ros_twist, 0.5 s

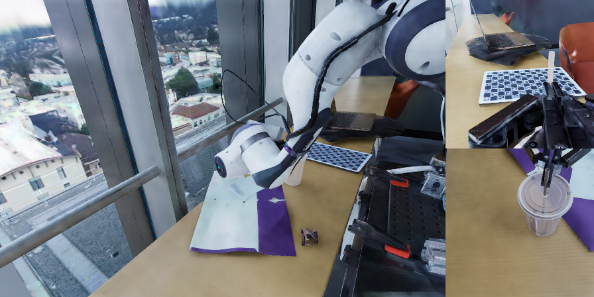R 608 -162 164, -25 -96 -12, -97 25 0, 5. Camera 317 596 520, 58 -70 -41, -79 -61 -9

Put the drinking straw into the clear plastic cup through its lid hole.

twist: {linear: {x: -0.001, y: 0.000, z: 0.000}, angular: {x: 0.00, y: 0.00, z: 0.00}}
gripper: {position: 0.000}
